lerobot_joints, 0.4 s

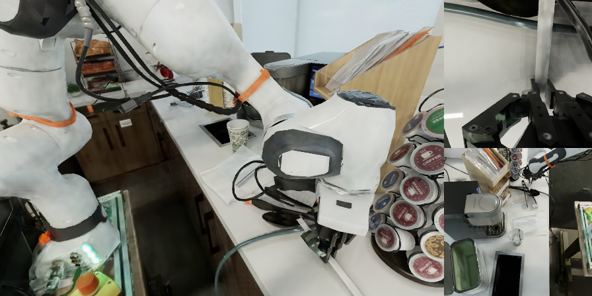R joints -37 25 0 -113 1 139 59, 488 -370 316, 0 0 -100, 99 -13 0, 14. Camera 199 -551 762, 34 80 -49, 90 -43 -10
{"j1.pos": -36.9, "j2.pos": 24.7, "j3.pos": -0.3, "j4.pos": -113.3, "j5.pos": 1.1, "j6.pos": 139.1, "j7.pos": 59.1, "grip.pos": 16}

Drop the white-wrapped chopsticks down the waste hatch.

{"j1.pos": -38.7, "j2.pos": 18.4, "j3.pos": -0.2, "j4.pos": -115.3, "j5.pos": 1.3, "j6.pos": 134.9, "j7.pos": 57.4, "grip.pos": 0}
